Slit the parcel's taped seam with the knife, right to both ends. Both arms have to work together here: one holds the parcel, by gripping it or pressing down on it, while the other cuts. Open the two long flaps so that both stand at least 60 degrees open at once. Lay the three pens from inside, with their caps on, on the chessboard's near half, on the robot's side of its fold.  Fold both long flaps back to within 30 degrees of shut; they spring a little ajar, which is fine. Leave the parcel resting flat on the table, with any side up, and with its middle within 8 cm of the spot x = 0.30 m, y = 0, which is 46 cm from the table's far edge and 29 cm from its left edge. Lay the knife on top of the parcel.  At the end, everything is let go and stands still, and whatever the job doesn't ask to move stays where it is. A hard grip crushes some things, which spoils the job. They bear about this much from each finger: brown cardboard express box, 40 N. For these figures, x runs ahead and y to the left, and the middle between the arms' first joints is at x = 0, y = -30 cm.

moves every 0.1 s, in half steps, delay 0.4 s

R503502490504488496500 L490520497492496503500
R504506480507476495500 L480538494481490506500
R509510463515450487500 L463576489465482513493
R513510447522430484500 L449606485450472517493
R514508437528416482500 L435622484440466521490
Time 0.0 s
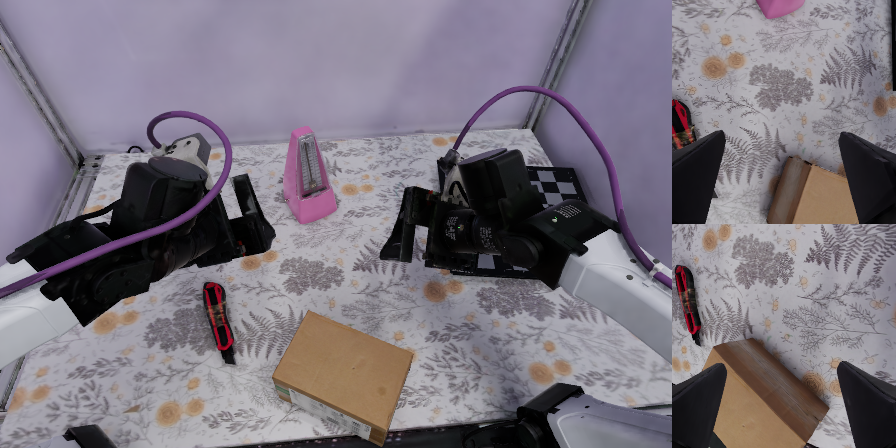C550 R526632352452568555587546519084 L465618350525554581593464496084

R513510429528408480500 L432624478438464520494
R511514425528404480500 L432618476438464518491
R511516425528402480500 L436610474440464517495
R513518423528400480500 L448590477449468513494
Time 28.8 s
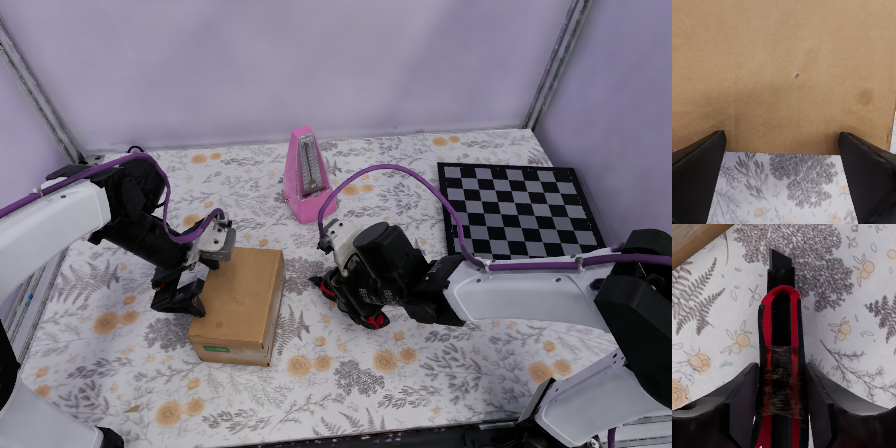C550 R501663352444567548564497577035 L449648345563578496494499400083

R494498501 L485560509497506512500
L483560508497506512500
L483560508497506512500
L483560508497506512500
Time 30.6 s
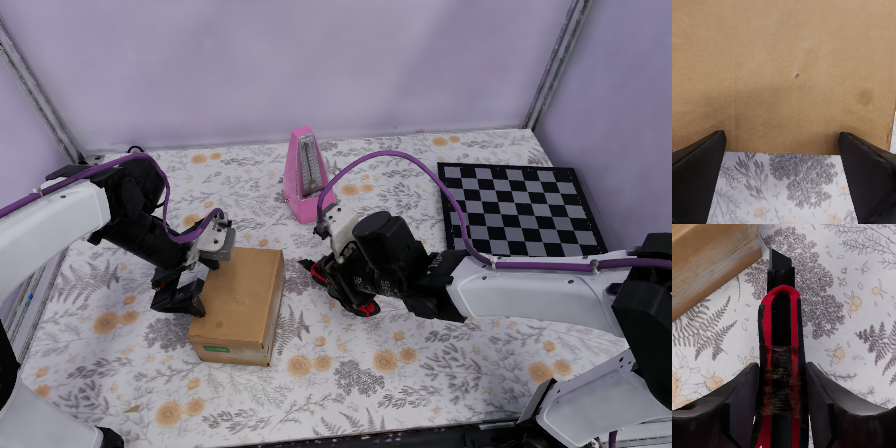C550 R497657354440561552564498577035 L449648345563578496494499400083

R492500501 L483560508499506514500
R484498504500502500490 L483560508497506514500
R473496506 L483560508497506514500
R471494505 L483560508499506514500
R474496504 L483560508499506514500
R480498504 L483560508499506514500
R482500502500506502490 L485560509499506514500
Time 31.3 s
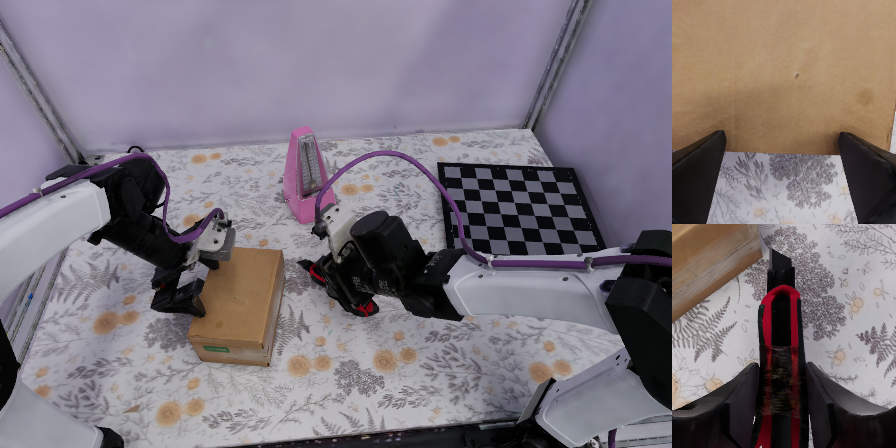C550 R495657355440561551563498577035 L449648345563577496494499400083

R486498503500506502490 L483560508497506514500
R490498503500506502490 L483560508497506514500
R494496503500506504490 L483560508499506514500
R496494504500506504490 L483560508499506514500
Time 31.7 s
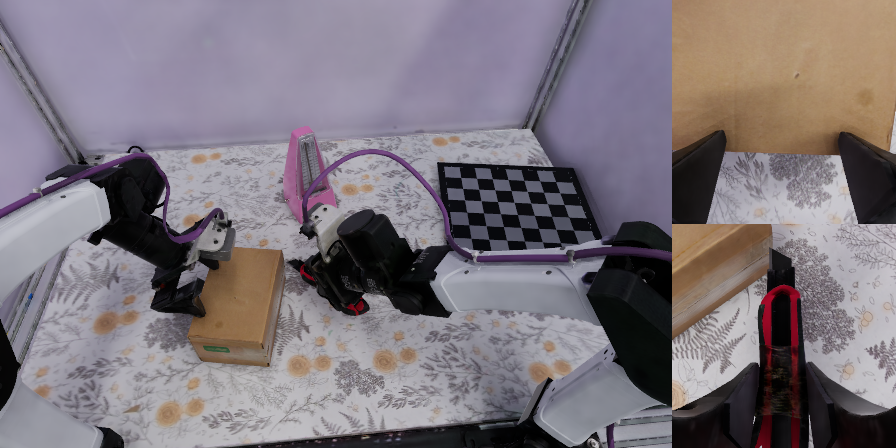C550 R492657355440562550562497578035 L449648345563577496494499400083

R494500497500506504490 L485560509497506514500
R493504493 L483560508497506514500
R493510487 L483560508499506514500
R493514485 L483560508499506514500
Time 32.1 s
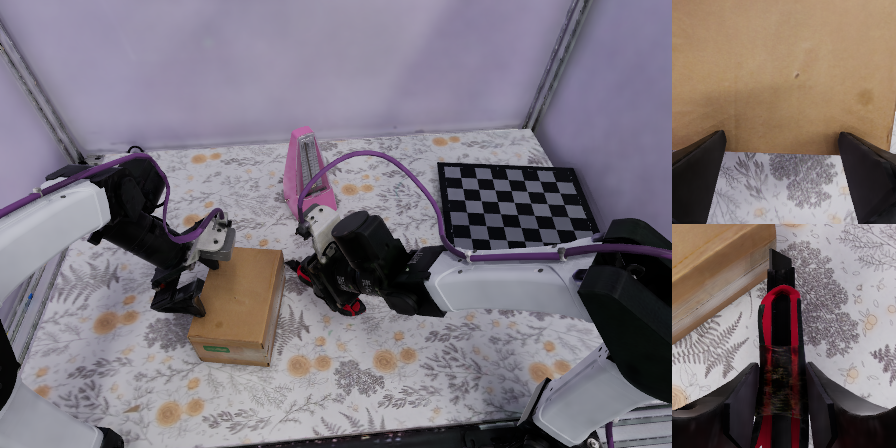C550 R491658355440562551563497578035 L449648345563577496494499400083

R494518481 L483560508497506514500
R494524477 L483560508497506514500
R494528475 L483560508499506514500
R493530471 L483560508499506514500
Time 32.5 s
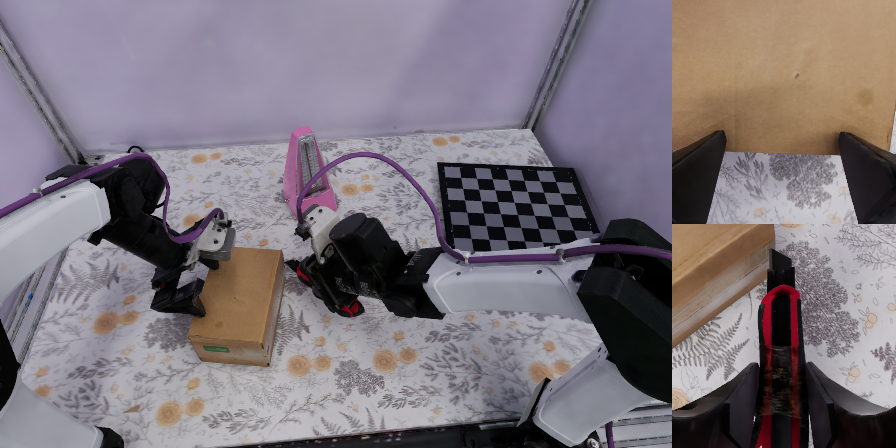C550 R491658355442562553565497576035 L449648345563577496494499400083

R493532467496496502490 L483560508497506514500
R493532465496494502490 L483560508497506514500
R489528467494494501490 L483560508497506514500
R485522468494492501490 L483560508499506514500
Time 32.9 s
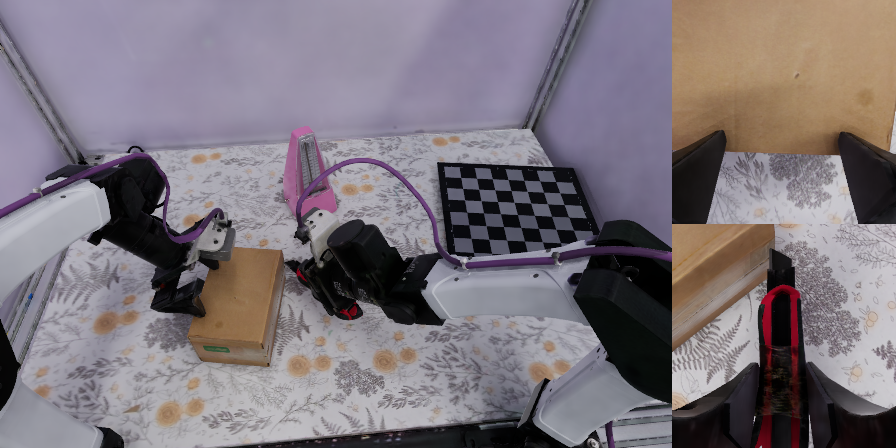C550 R491659354442560555567496574035 L449648345563577496494499400083

R483518470492492501490 L483560508497506514500
R481514470494492501490 L483560508497506514500
R483512470494490503490 L483560508497506514500
R482508472494490503490 L483560508499506514500
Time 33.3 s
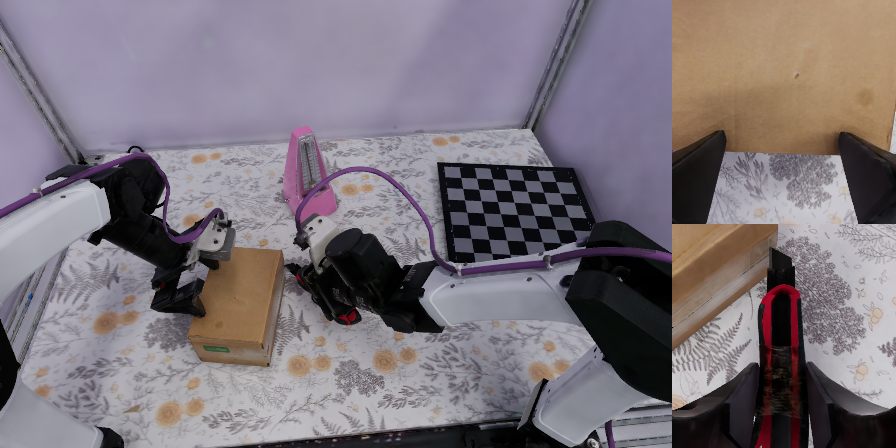C550 R490661353443560557568495573035 L449648345563577496494499400083

R482508474494490503490 L483560508499506514500
R482508474494490503490 L483560508499506514500
R482508474494490503490 L483560508497506514500
R484506474494488503490 L483560508497506514500
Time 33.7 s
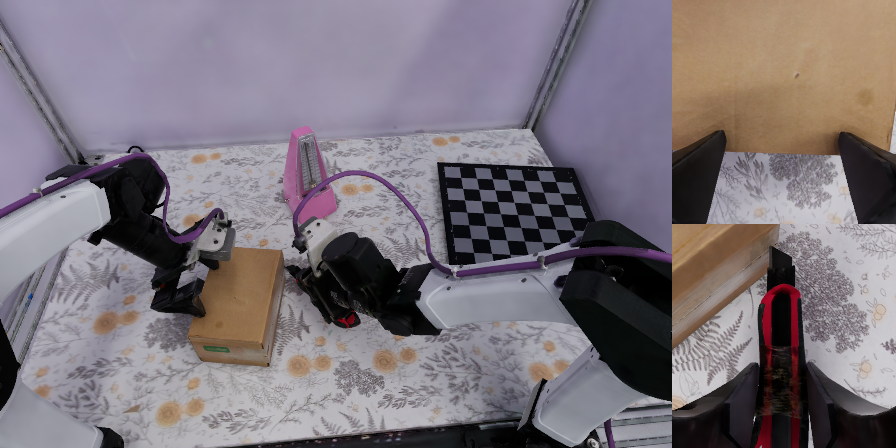C550 R490661353444560557568494573035 L449648345563577496494499400083

R484506476494488503490 L483560508499506514500
R484504476494488503490 L483560508499506514500
R486504479494488503490 L483560508497506514500
R486506477494488503490 L483560508497506514500
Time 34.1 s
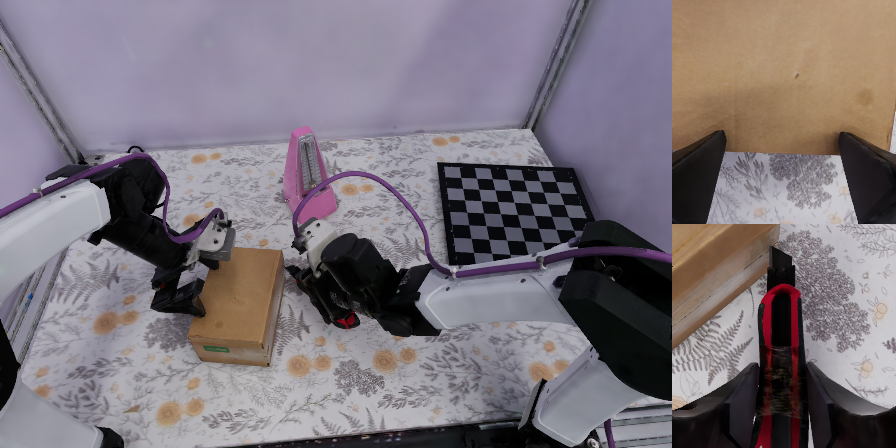C550 R490662353445561557569494572035 L449648345563577496494499400083

R488508475494488503490 L483560508499506514500
R490512473494488503490 L483560508499506514500
R493516471494488503490 L483560508499506514500
R495518469496488504490 L483560508497506514500
R497518472496490504490 L483560508497506514500
R515516493 L485560509499506514500
R521514508502508498490 L485560509499506514500
R523512508500508498490 L483560508497506514500
R523512510500508496490 L483560508499506514500
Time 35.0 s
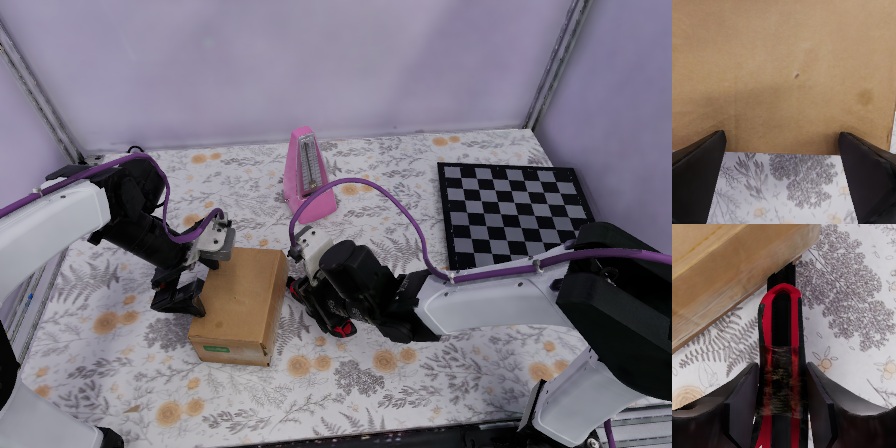C550 R487663348440561552564498577035 L449648345563577496495499400083

R523512510500508496490 L483560508499506514500
R523512510500508496490 L485560509499506514500
R523512510500508496490 L485560509499506514500
R521510510500508496490 L483560508499506514500
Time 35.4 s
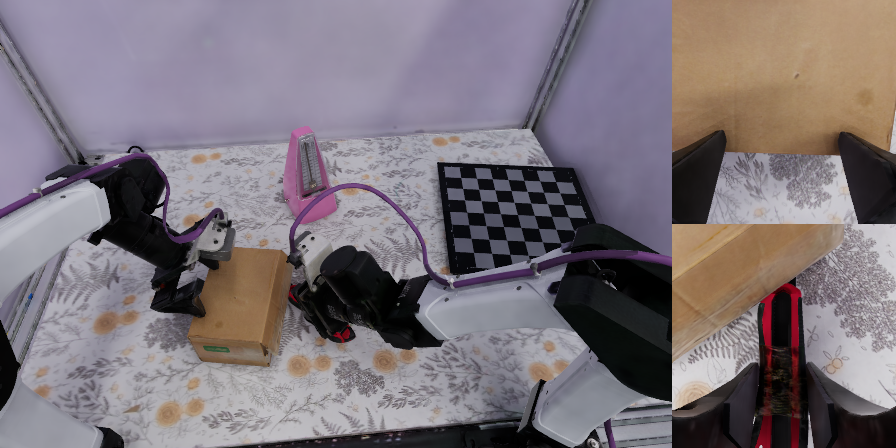C550 R487664347438560551563499578035 L449648345563577496495499400083

R521510510499508494490 L483560508499506514500
R519510508499506494490 L485560509497506514500
R518508506499506494490 L485560509497506514500
R518508506499506494490 L483560508497506514500
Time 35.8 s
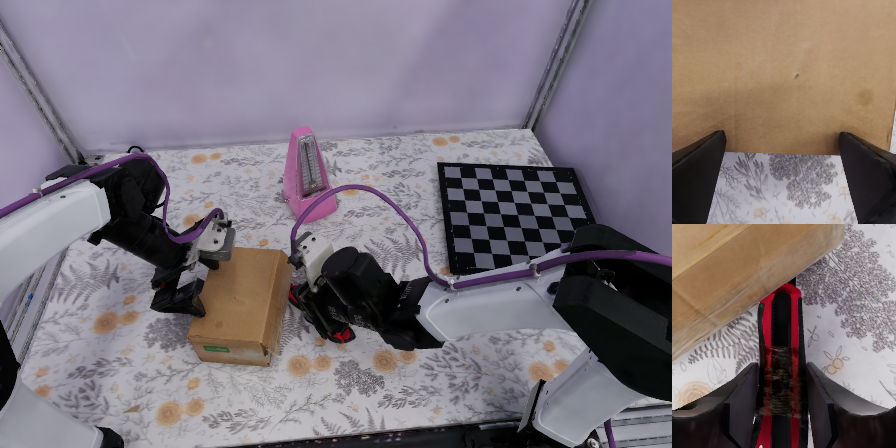C550 R487664346437559551563499578035 L449648345563577496495499400083

R518508504499506494490 L483560508499506514500
R518508504499504494490 L483560508499506514500
R516508503501504494490 L485560509497506514500
R512506503501504494490 L483560508497506514500
R508502501 L483560508499506514500
L485560509499506514500
R498494502 L485560509497506514500
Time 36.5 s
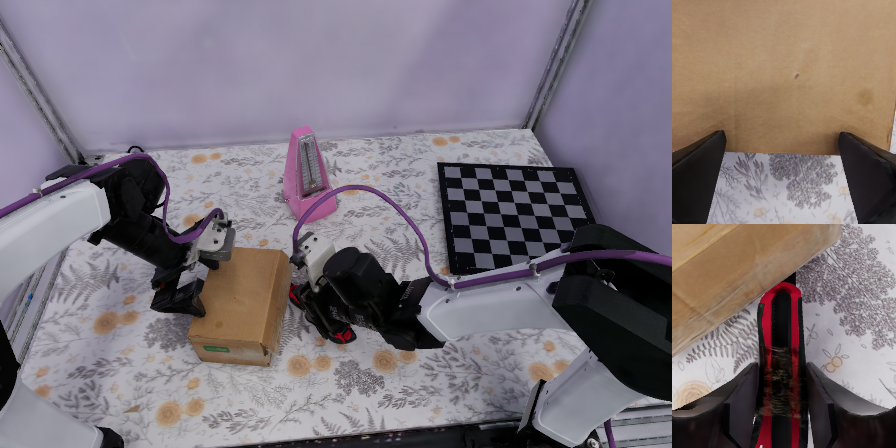C550 R488665347438560551564500577035 L449648345563577496495499400083

R494492501 L483560508497506514500
R492490501 L483560508499506514500
R488486503503498506490 L483560508499506514500
R488486503503498506490 L483560508497506514500
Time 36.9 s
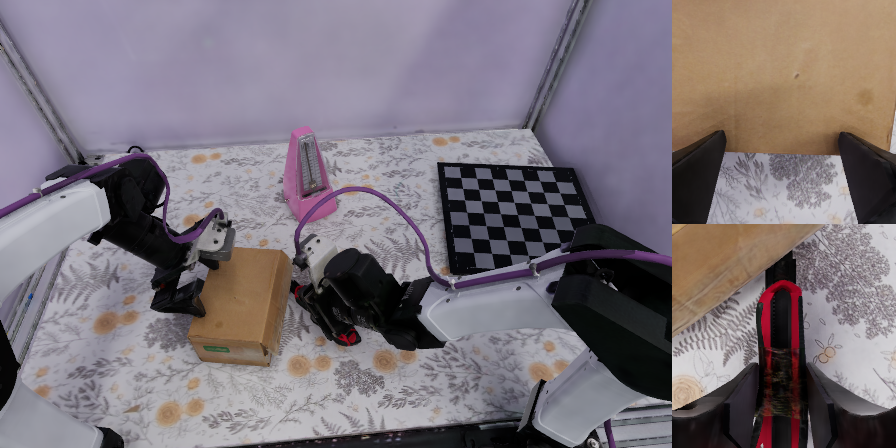C550 R490666347441562552565498576035 L449648345563577496495499400083

R488486503503498506490 L485560509499506514500
R488486503503498506490 L485560509499506514500
R487486505503498506490 L483560508497506514500
R489488505503498506490 L483560508497506514500
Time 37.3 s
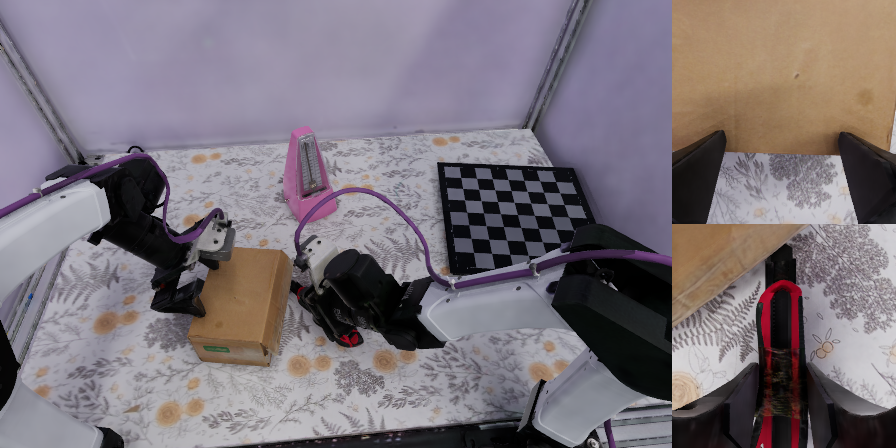C550 R491667347443563552565497576035 L449648345563577496495499400083

R490490503503498506490 L483560508497506514500
R492492501 L483560508499506514500
R496496500 L483560508499506514500
L483560508499506514500
L483560508497506514500
R499500494 L483560508497506514500
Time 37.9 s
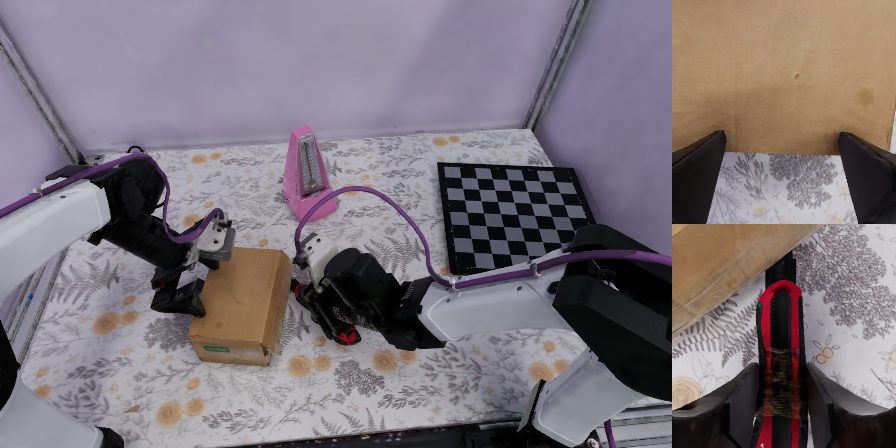C550 R489665347441561553565498576035 L449648345563577496495499400083

R499502492 L485560509499506514500
R497502488 L485560509499506514500
R497504484 L483560508497506514500
R494504477 L483560508497506514500
R492506473 L483560508499506514500
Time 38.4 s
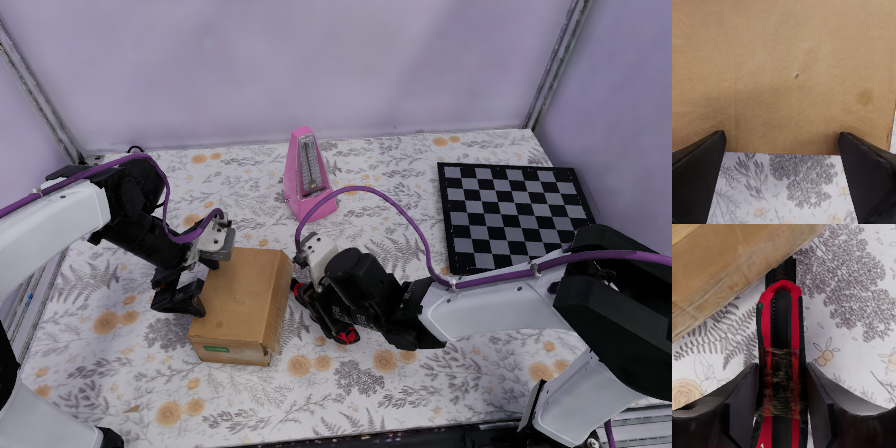C550 R490665347440561553565498576035 L449648345563577496495499400083

R492506475 L483560508499506514500
R494506477 L483560508497506514500
R496508478498506498490 L483560508497506514500
R498508476498506498490 L483560508499506514500
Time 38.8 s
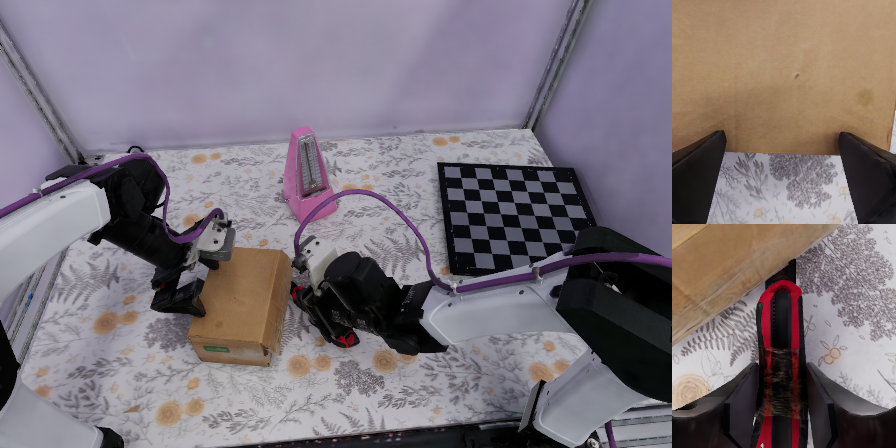C550 R488665345439560551563498578035 L449648345563577496495499400083

R502510474498506498490 L483560508499506514500
R503510470496506498490 L483560508497506514500
R505510468498506498490 L483560508497506514500
R505508470498508498490 L483560508499506514500
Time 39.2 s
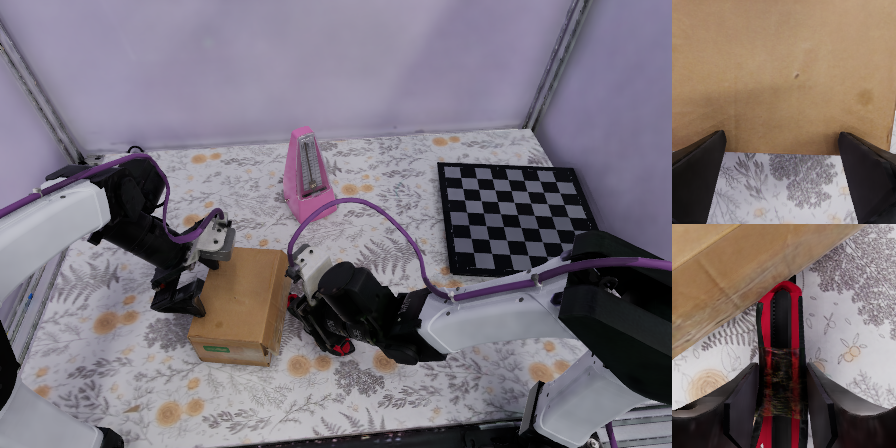C550 R486665341438560551562498578035 L449648345563577496495499400083

R506510474498508496490 L483560508499506514500
R508510481498508496490 L483560508499506514500
R509510491498508496490 L483560508497506514500
R511510493498508496490 L483560508497506514500
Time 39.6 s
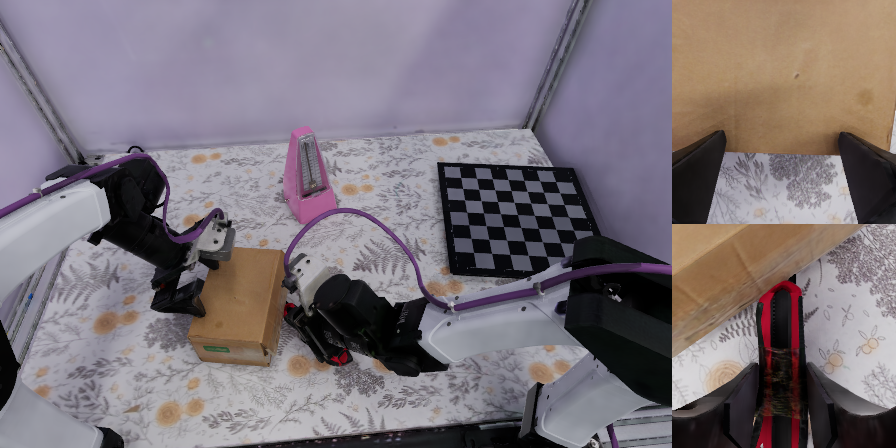C550 R485665337437560550562498579035 L449648345563577496495499400083

R510510497498506496490 L483560508499506514500
R510510497498506496490 L483560508499506514500
R510510499498506496490 L483560508499506514500
R510510499498506496490 L483560508497506514500
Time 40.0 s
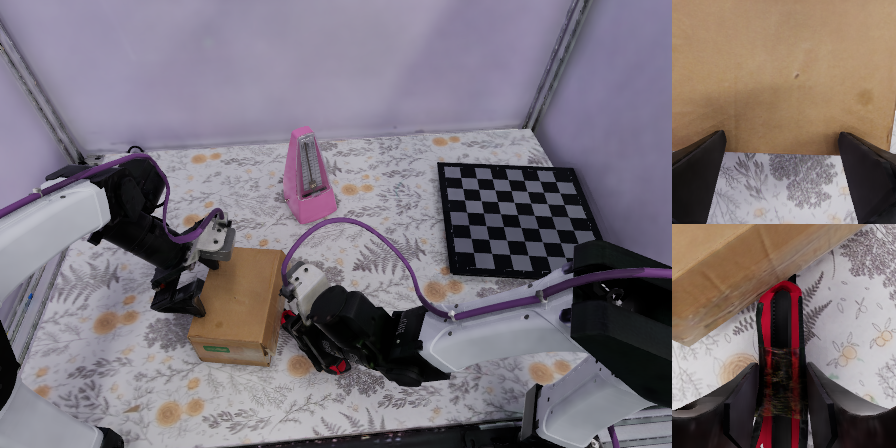C550 R485665334438559551562499578035 L449648345563577496495499400083

R510510499498506496490 L483560508499506514500
R510508499499504494490 L483560508499506514500
R510508499499502494490 L483560508497506514500
R508508499 L483560508499506514500
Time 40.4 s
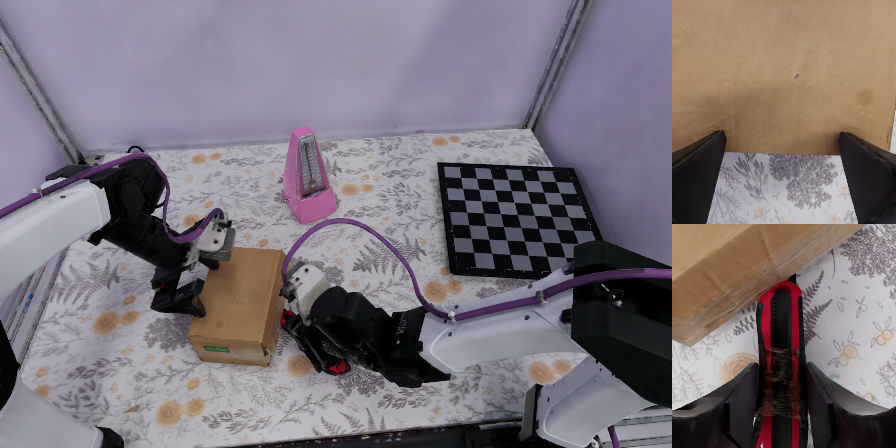C550 R485665334438559551563499578035 L449648345563577496495499400083

R504506498 L483560508499506514500
R504506498 L483560508499506514500
R502504498 L483560508499506514500
R502504498 L483560508499506514500
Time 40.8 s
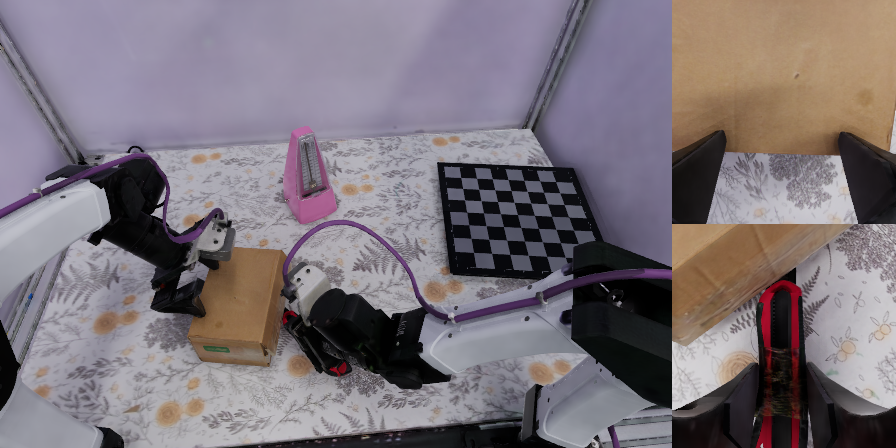C550 R486666334439560552564498576035 L449648345563577496495499400083

R502504498 L483560508497506514500
R502504498 L483560508497506514500
R502504498 L483560508499506514500
R502504498 L483560508499506514500
L483560508497506514500
L483560508497506514500
L483560508497506514500
L483560508499506514500
L483560508499506514500
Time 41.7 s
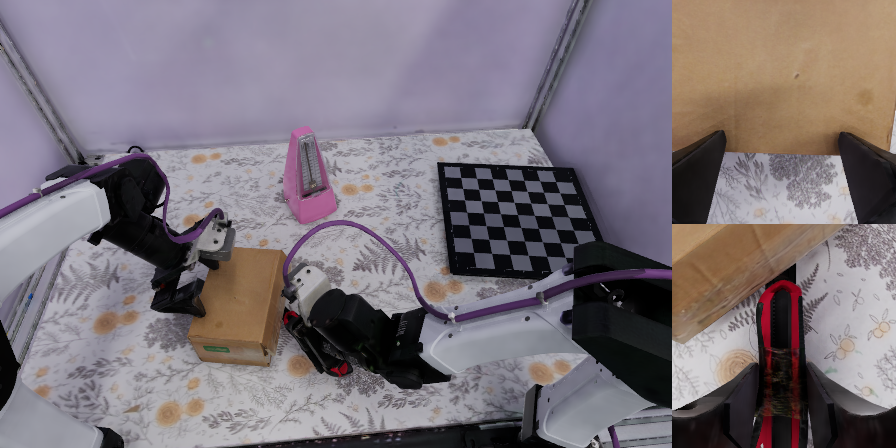C550 R486666334440561552565498576035 L449648345563577496495499400083

R496498496 L483560508497506514500
R497498492 L483560508497506514500
R496498484 L483560508499506514500
R494496477 L483560508497506514500
R494494473 L483560508499506514500
R494492473 L483560508499506514500
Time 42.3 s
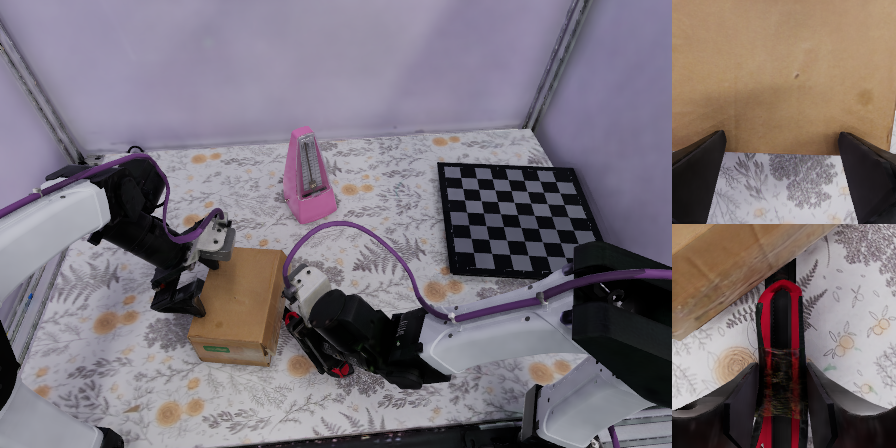C550 R487667333441561552564497576035 L449648345563577496495499400083

R494490475499502506490 L483560508497506514500
R496490478501504508490 L483560508497506514500
R496490482501506508490 L483560508499506514500
R497490484501506508490 L483560508499506514500
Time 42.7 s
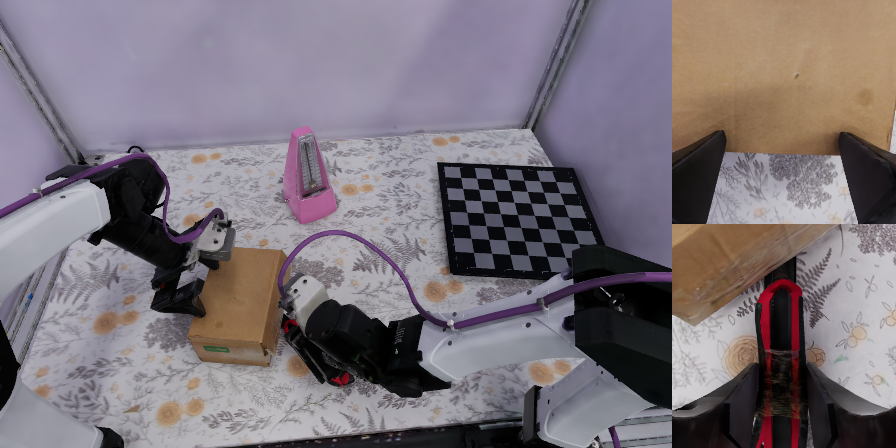C550 R486668329441563551563496578035 L449648345563577496495499400083

R497490486501506508490 L483560508497506514500
R496490484501504508490 L483560508497506514500
R496492480499502506490 L483560508499506514500
R494494475499502506490 L483560508499506514500
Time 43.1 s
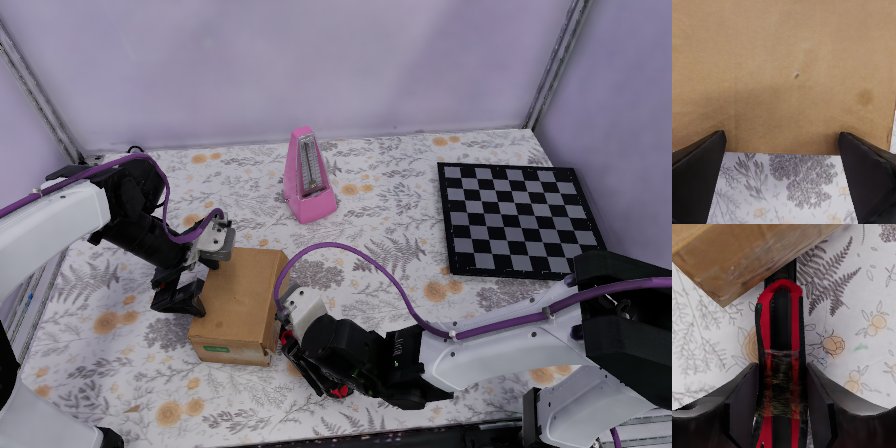C550 R486668325441563550562496578035 L449648345563577496495499400083

R495496471497500506490 L483560508499506514500
R493496467497498506490 L483560508499506514500
R495498465495496506490 L483560508499506514500
R493498463496494504490 L481560510499506516500
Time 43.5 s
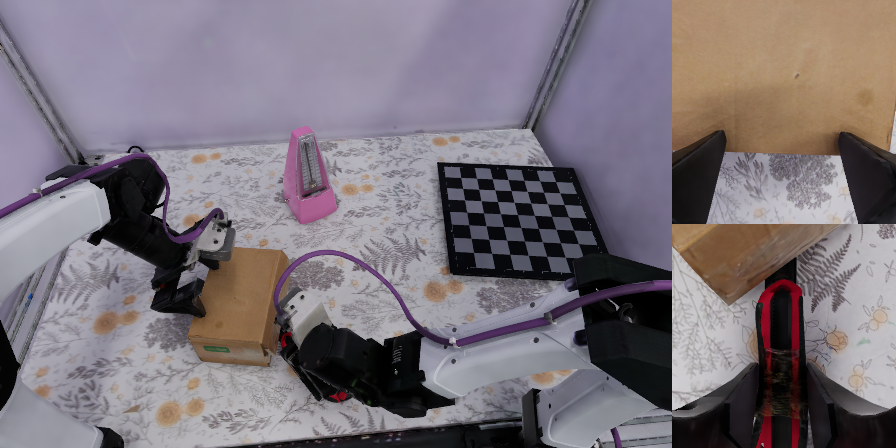C550 R486667324442561554565495576035 L449648345563577496495499400083

R496500461494492503490 L481560510499506516500
R498500460494492503490 L479560510499506516500
R498500462493492505490 L479560510498506518500
R497502464493492505490 L477560512498508518500
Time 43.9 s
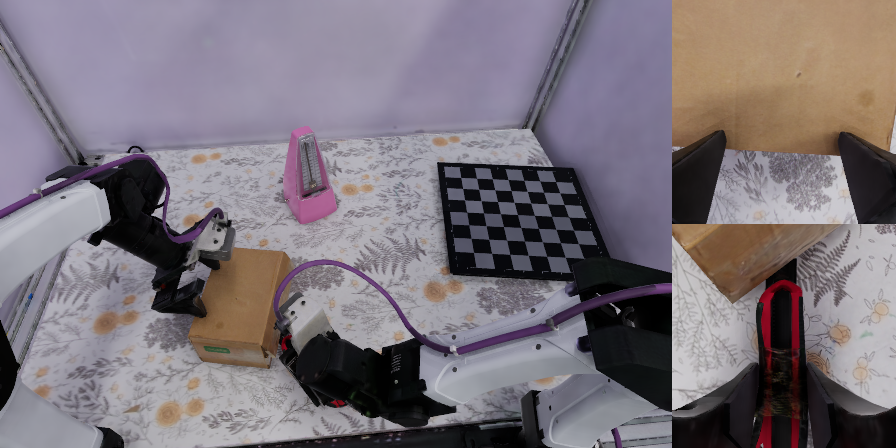C550 R486667322443560556567494574035 L449648345564576496495499400083

R497502472493492505490 L477560512500508518500
R496500484495496506490 L477560512500508518500
R495500486495496506490 L477560512500508520500
R495500486495494506490 L477560512500508520500
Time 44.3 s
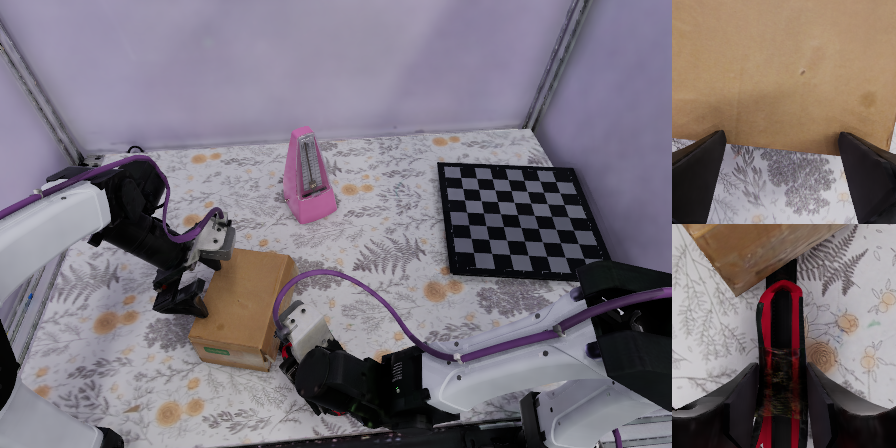C550 R486667318443561555566494575035 L450648345565576496495498400083

R495500486495494506490 L475560512500506520500
R495500486495494506490 L477560512500508518500
R493498487495496506490 L477560512500508518500
R491496491497496506490 L477560512500508518500
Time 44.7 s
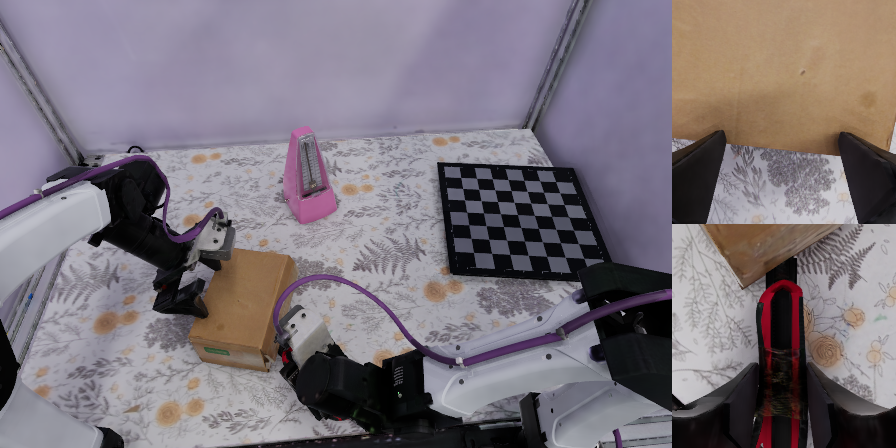C550 R486667318443561555566495575035 L450648345565576495495498400083

R488494495497498508490 L477560512500508520500
R488494497497498506490 L477560512500508520500
R488494497497498506490 L477560512500508520500
R490494499 L477560512500508518500
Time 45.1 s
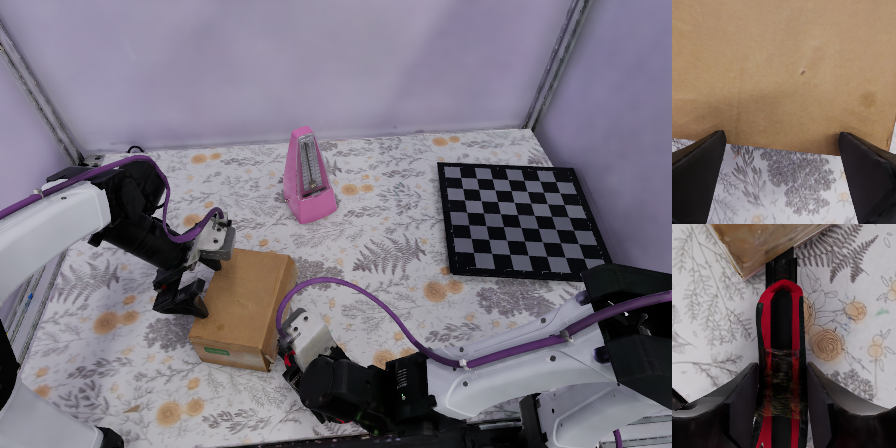C550 R487667316443562554565495576035 L450648345565576495495498400083

R492492501 L477560512500508518500
R492492501 L477560512500508518500
R492492501 L477560512500508518500
R492492501 L477560512500508520500
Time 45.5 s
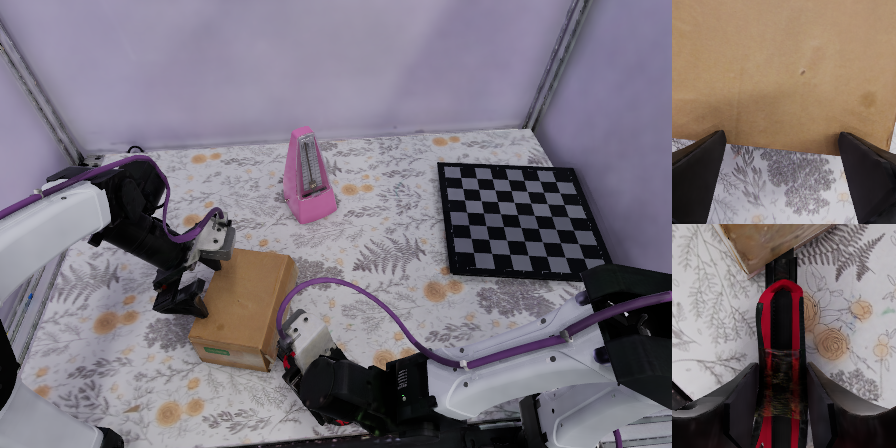C550 R487668316442562553565496576035 L450648345565576495495498400083

R492492501 L477560512500508520500
R492492501 L475560512500506520500
R492494501 L477560512500508518500
R492494501 L477560512500508518500
R492494501 L477560512500508518500
R494494501 L477560512500508520500
R494494501 L477560512500508520500
R494494501 L477560512500508520500
R494494501 L477560512500508518500
R494494499 L477560512500508518500
R494496495502504504490 L477560512500508518500
R495498491502506504490 L477560512500508518500
R497500488502508502490 L477560512500508520500
R497504484502510502490 L477560512500508520500
R500506480502510500490 L477560512500508520500
R502510480502510498490 L477560512500506518500
R504514482502510496490 L477560512500508518500
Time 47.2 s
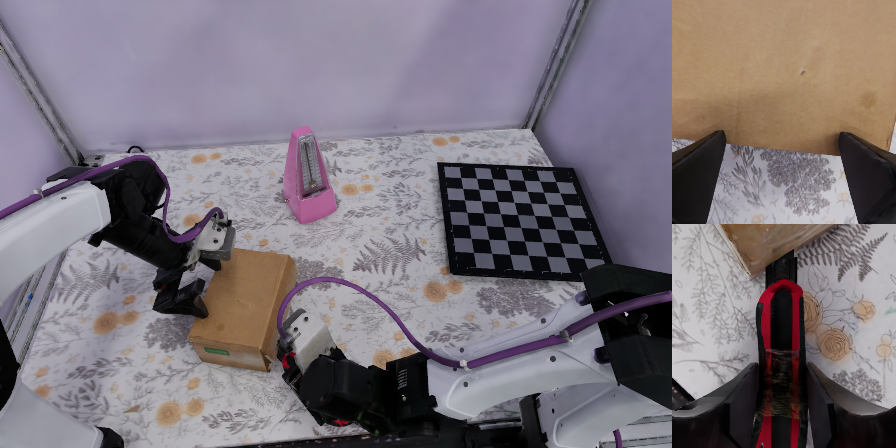C550 R487667315441562552565498576035 L450648345565576495495498400083

R508514501503510494490 L477560512500508518500
R511514515503508492490 L477560512500508520500
R514512525503506490490 L477560512500508520500
R515512534503506490490 L475560512500506520500
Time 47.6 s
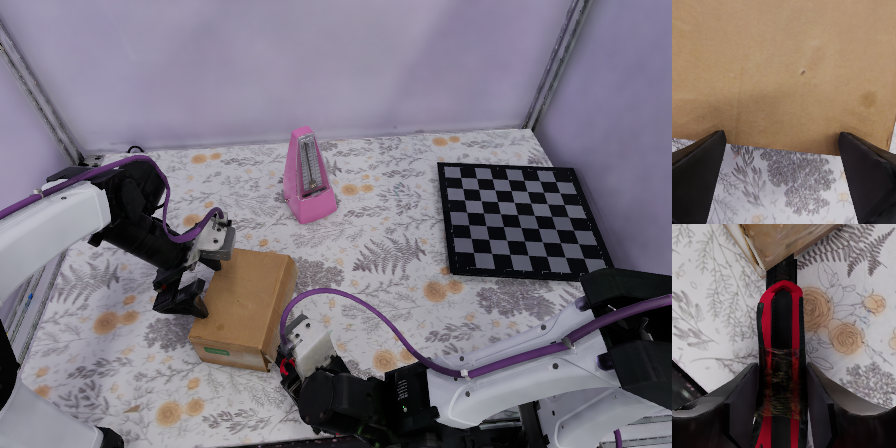C550 R486667313441560554567501574035 L450648345565576495495498400083

R515512538503504490490 L477560512500506518500
R516510546507504491490 L477560512500508518500
R517508554509506491490 L477560512500508518500
R519504560511508491490 L477560512500508518500
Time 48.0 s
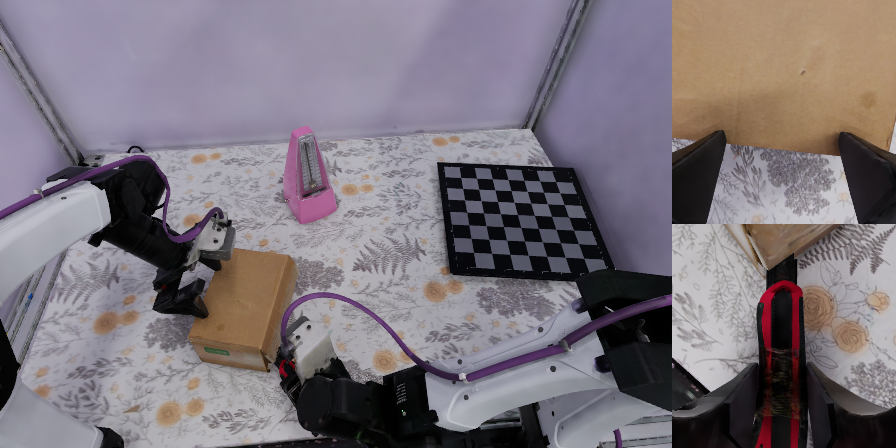C550 R485667312440560553568503573035 L450648345565576495495498400083

R518502568513512493490 L475560512500508520500
R517498574516514496490 L475560512500508520500
R517494580518518496490 L477560512500508520500
R516490586520520496490 L477560512500508518500
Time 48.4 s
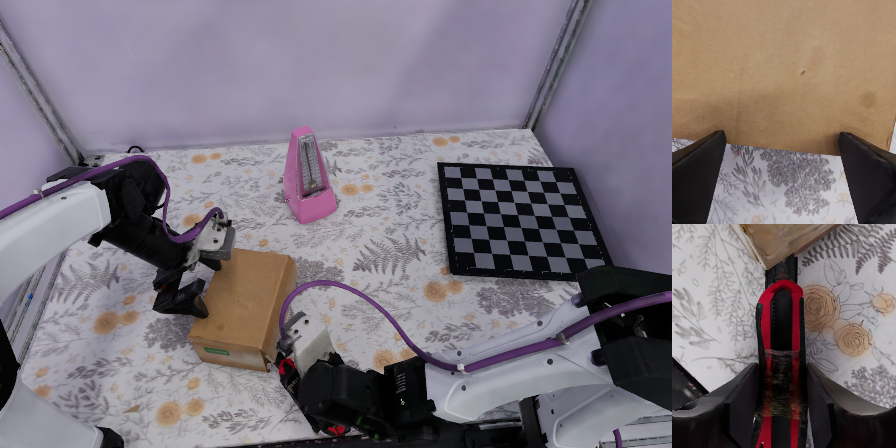C550 R485668313439563549565504576035 L450648345565576495495498400083

R518484586522522498490 L477560512500508518500
R520478586524526498490 L477560512500508518500
R520476584524526498490 L477560510498508520500
R520474582524528500490 L477560510498508520500
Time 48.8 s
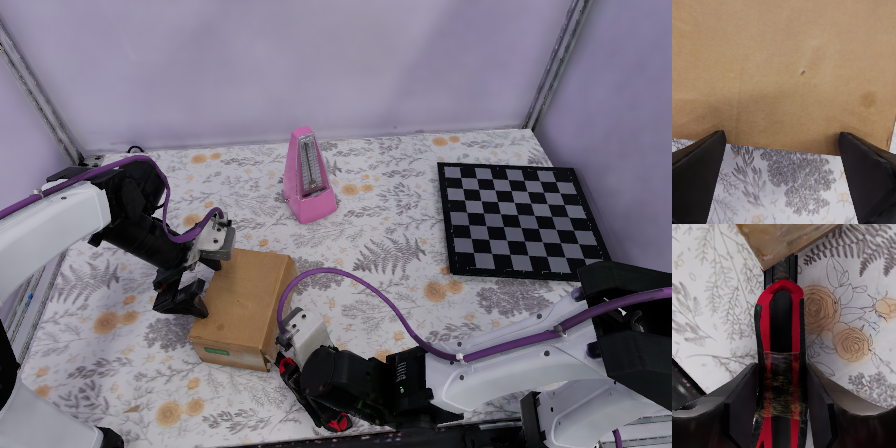C550 R485670314438566543561506579035 L450648345565576496495498400083

R519474580524528500490 L477560510498508520500
R519474580524530500490 L477560510498508518500
R519474578526530500490 L477560510498508518500
R519474578524530500490 L477560510498508518500
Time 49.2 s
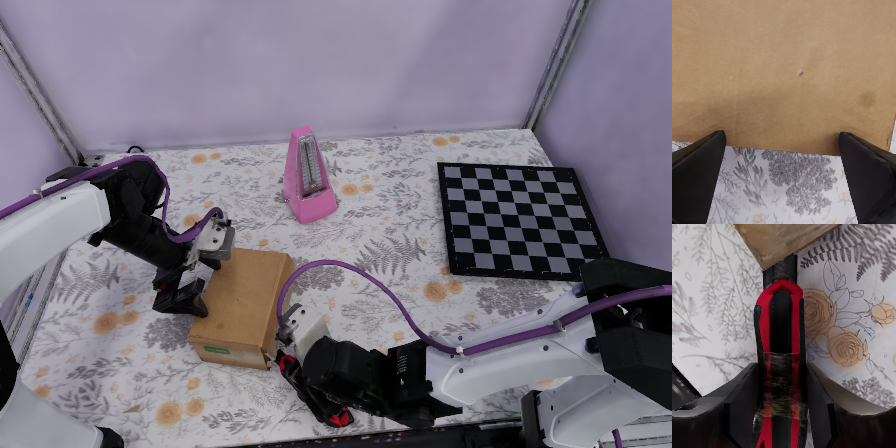C550 R486670315438567541560506580035 L450648345565576496495499400083

R519474578524530500490 L477560510498508518500
R519474578524532500490 L477560510498508518500
R519474578524532500490 L477560508498508518500
R519474578524532500490 L477560508498508518500
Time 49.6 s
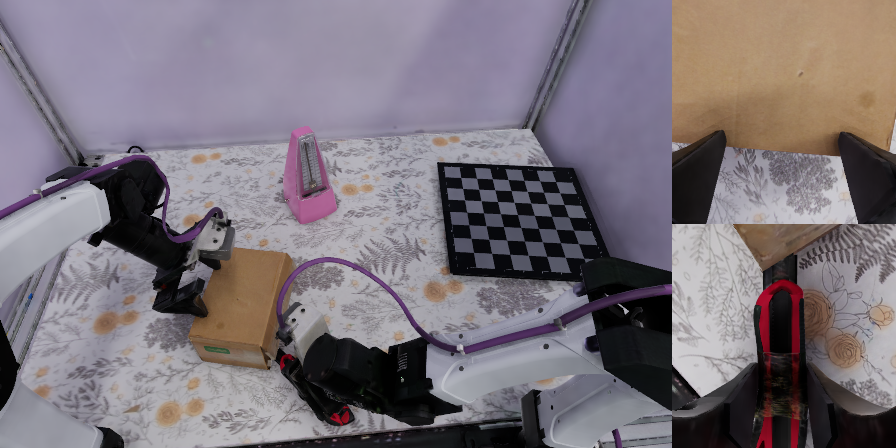C550 R486670316438567541559506581035 L450648345565576496495499400083

R517474572526532500490 L477560510498508518500
R518476566524530500490 L477562508498508518500
R517480556524530500490 L477562508498508518500
R516482546524530500490 L477560508498508518500
R515484538526528500490 L477560508498508518500
R514488527524528502490 L477560510498508518500
R512492519520524502490 L477560510498508518500
R513496513518522502490 L477560510498508518500
R513496507514520501490 L477560510498508518500
R512496501512516501490 L477560508498508518500
R514492503510514499490 L477560510498508518500
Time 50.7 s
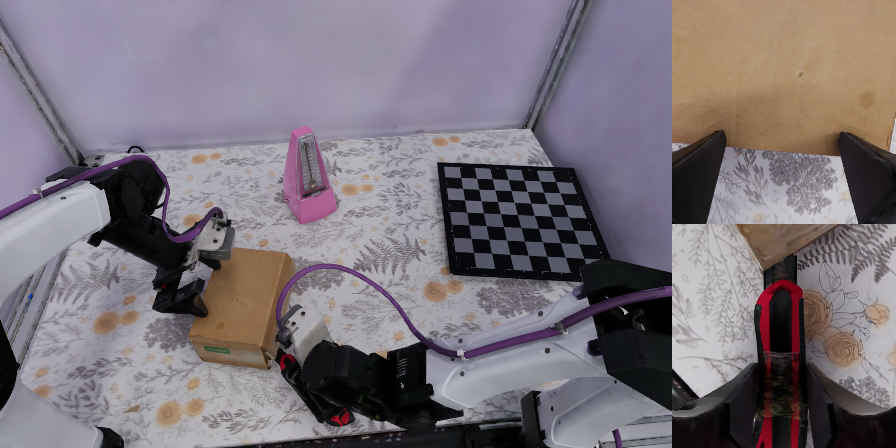C550 R486669315439565546562502579035 L450648345565576496495499400083

R516488505508512497490 L477560508498508518500
R516482505506510497490 L477560508498508518500
R518476506506508497490 L477560508498508518500
R518472506507508495490 L477560510498508518500
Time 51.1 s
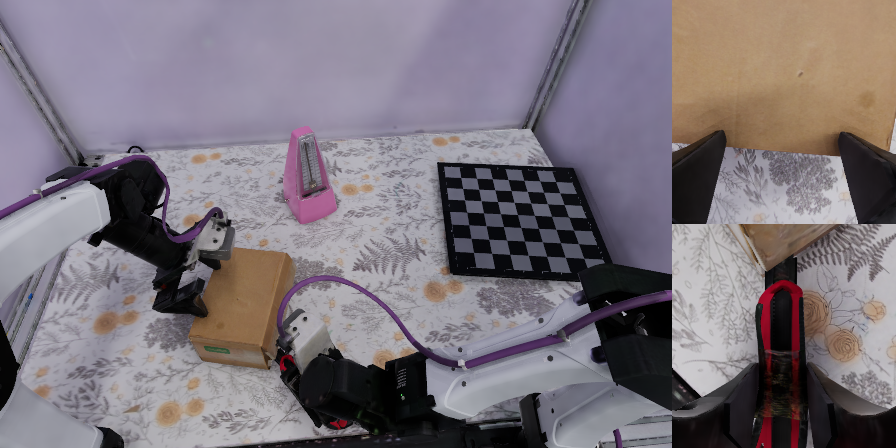C550 R486668314440562551565501576035 L450648345565576496495499400083

R518470506507508495490 L477560510498508518500
R518474506507508493490 L477562510498508518500
R519480508507508491490 L477560510498508518500
R519486508507508491490 L477560508498508518500
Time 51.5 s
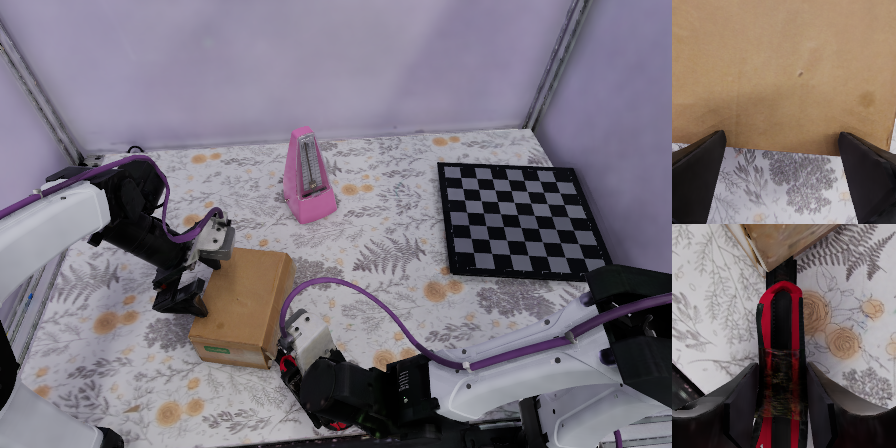C550 R486665314439561551566502575035 L450648345565576496495499400083

R519492510507508491490 L477560508498508518500
R519496510507508491490 L477560508498508518500
R519496510507508491490 L477560508498508518500
R519496510507508491490 L477560508498508518500
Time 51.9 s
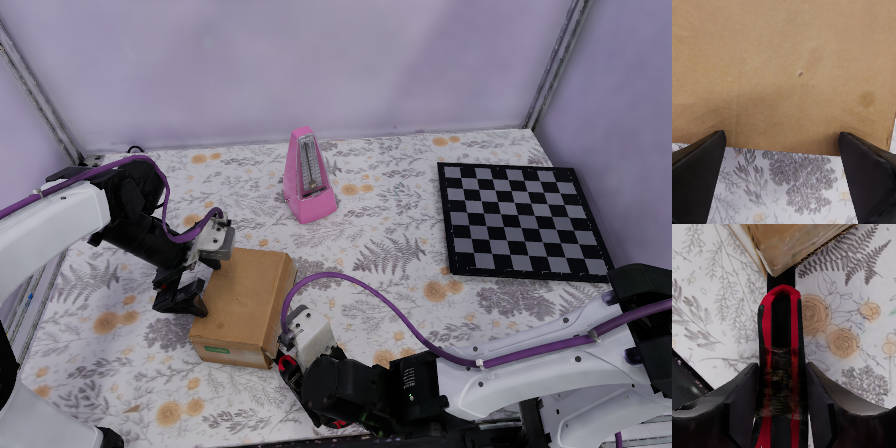C550 R486662313439560551565503576035 L450648345565576496495499400083

R519498510507508491490 L477560508498508518500
R519498510507508491490 L477560510498508518500
R519502512507508491490 L477560510498508518500
R517504512507508493490 L477560510498508518500
R515506511505506492490 L477560508498508518500
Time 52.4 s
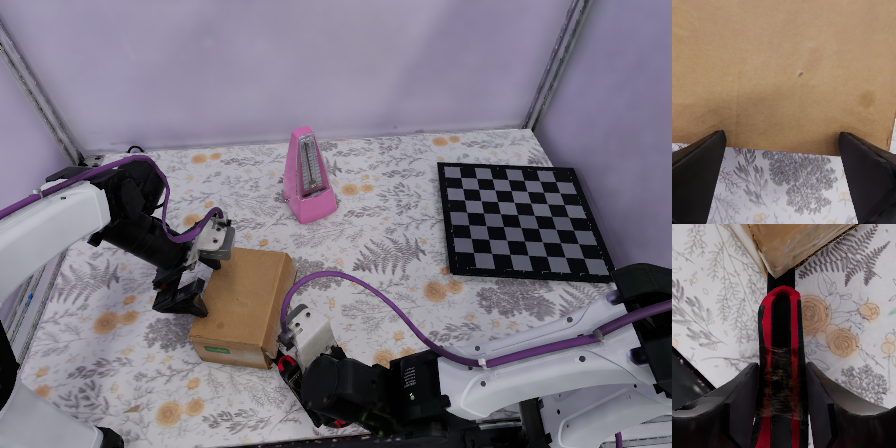C550 R486662313439560551565503576035 L450648345565576496495499400083

R513508511505506494490 L477562508498508518500
R511508509503504494490 L477560508498508518500
R510510505 L477560510498508518500
R508510501 L477560508498508518500
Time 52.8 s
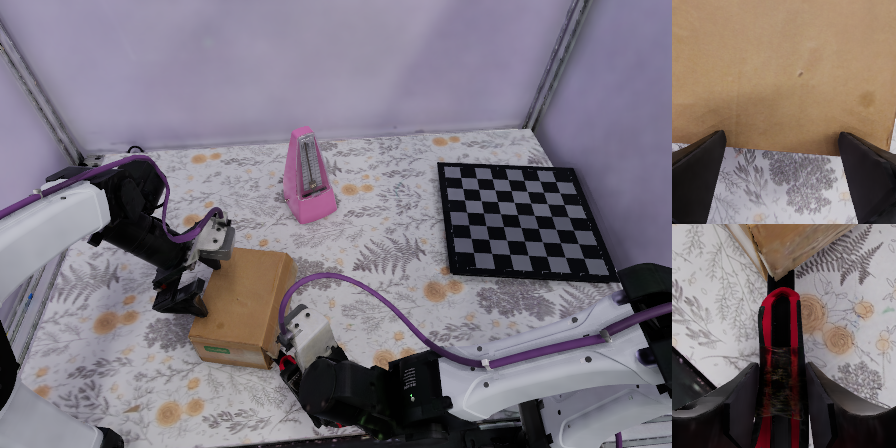C550 R486661313440560553567500574035 L450648345565576496495499400083

R506510499 L477560508498508518500
R506510499 L477560508498508518500
R504510496 L477562508498508518500
R502510496 L477562508498508518500
